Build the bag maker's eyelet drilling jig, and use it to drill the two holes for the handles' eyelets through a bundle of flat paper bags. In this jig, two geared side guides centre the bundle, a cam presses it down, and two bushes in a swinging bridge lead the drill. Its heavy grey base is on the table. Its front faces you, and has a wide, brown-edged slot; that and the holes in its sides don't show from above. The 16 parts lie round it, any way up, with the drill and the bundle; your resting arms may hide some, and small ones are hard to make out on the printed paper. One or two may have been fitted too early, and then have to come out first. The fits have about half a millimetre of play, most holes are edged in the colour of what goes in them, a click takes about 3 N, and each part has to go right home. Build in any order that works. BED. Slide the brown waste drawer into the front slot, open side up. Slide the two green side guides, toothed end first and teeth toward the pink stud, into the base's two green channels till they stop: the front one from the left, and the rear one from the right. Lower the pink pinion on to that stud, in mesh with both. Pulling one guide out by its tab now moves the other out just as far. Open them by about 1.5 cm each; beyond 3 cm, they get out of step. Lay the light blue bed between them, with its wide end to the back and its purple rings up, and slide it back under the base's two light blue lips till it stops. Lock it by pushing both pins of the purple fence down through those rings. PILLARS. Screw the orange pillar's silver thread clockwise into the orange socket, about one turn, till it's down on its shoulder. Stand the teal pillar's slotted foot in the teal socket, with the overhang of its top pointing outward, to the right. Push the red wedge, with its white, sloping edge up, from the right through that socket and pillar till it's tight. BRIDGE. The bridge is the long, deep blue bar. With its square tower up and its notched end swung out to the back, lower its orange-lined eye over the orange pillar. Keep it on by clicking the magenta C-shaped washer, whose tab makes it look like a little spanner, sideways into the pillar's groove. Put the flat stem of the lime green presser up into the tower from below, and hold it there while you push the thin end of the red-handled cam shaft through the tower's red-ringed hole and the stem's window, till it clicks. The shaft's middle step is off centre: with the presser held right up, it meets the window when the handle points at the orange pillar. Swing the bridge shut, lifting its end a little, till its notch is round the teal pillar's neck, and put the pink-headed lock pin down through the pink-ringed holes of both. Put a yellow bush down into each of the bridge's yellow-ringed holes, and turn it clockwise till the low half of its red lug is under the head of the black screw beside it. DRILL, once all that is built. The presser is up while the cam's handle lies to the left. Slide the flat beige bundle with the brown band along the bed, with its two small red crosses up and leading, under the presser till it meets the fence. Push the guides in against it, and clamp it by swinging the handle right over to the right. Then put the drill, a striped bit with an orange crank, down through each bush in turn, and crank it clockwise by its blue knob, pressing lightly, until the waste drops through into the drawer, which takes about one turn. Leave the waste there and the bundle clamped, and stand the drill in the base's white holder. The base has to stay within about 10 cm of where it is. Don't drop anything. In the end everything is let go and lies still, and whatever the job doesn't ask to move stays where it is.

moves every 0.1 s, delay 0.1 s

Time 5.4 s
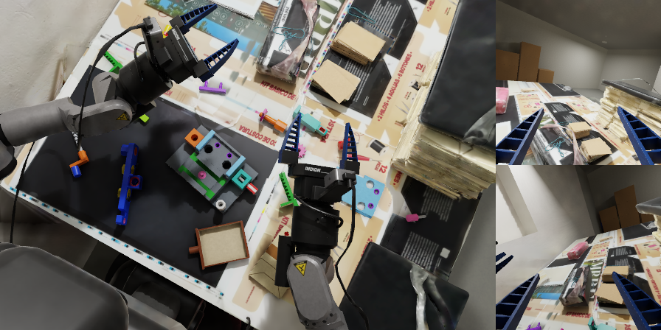C578 R543679313513491599594533491102e546673178 L495669359584475547542475413102e378675298

R525475526498510508500 L510453510492497490500
R520480524496508508500 L508460512491496493500
R510489514497504505500 L506477506494498496500
R508493511494504503500 L505482506495497499500
R511503512488507506500 L504486512491494501500
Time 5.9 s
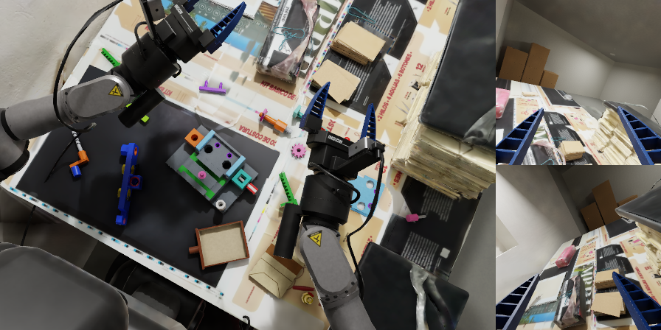C578 R554672323528500596586544475102e553664190 L499653365578473556544460420102e383672301

R508500512487506505500 L504483512490494502500
R503502509486504504500 L503489510490494504500
R499507503484503503500 L500499510489493507500
R496506500483502503500 L498503508489492510500
R492508496483500502500 L495509505489493511500
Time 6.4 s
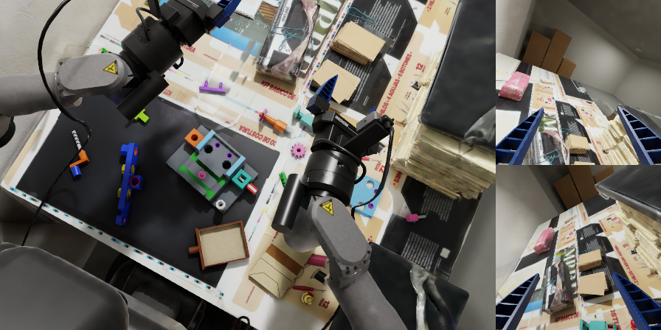C578 R557678325536530588578543454102e557651201 L498650372571492570558450436102e385656308

R491506493483499501500 L493511502489494512500
R489508488483498502500 L489516499489494513500
R488506486483497501500 L487515496489495513500
R486506482483496501500 L485518492489496514500
R485505480484496501500 L483518491489496514500
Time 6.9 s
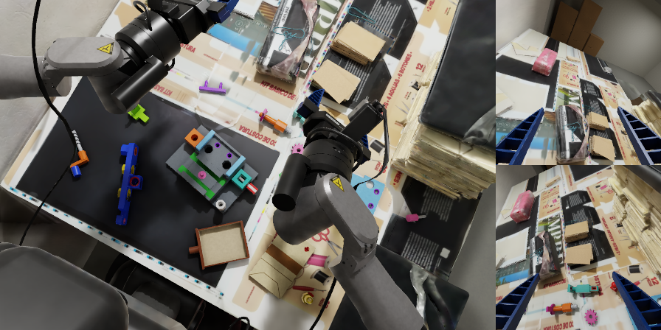C578 R551684319531559575578529444102e558640207 L492659372560523576576454454102e386642311

R484503477484495501500 L481519487489497514500
R482503475483494501500 L479519485489497514500
R482500473484493501500 L478518482489498514500
R482498472484493501500 L477518480489498514500
R490496484491496500500 L487509488494499508500
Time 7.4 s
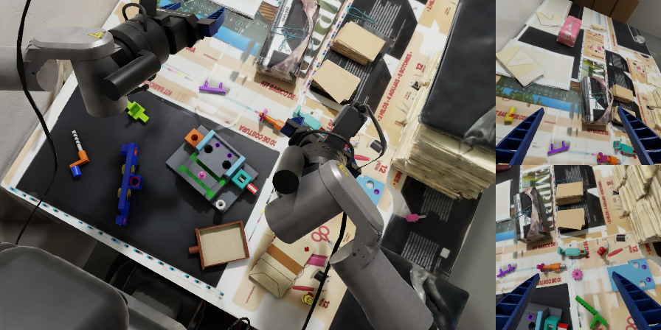C578 R543687305523580555583514446102e558634210 L481669365546553572589468467102e385633311

R489495486493495500500 L487509487494500507500
R483498475488493501500 L480514480490500511500
R487496481491495501500 L485509485493500508500
R488493483492494501500 L487506483493500507500
R485495475489492502500 L480511477491500510500
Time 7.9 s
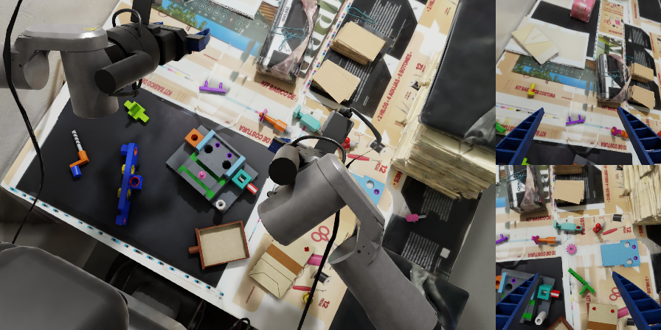C578 R536686294517589541587506451102e557630211 L473675358535568564594478472102e384629310

R488493480492494501500 L484507481493501508500
R489492479492495501500 L484506479492501507500
R485492474489492502500 L481507474490501509500
R487492478491493501500 L484505477491501508500
R493495491497497501500e499486498 L484503476491501507500
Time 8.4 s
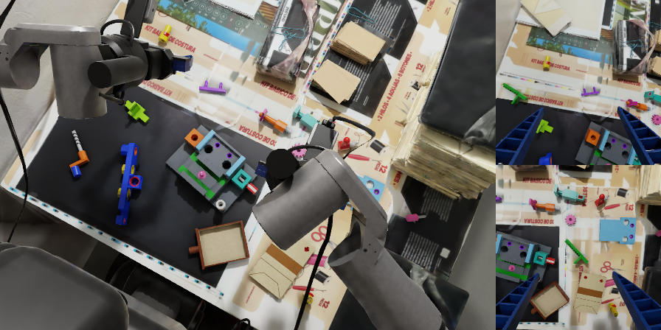C578 R530684281510596525592500461102e557627212 L463680347523583552596489474102e383627310

R497498499e499486496 L482504474491502507500
L484503475492502506500
L492501485495501504500
L494500488496501503500
L493501486495502503500
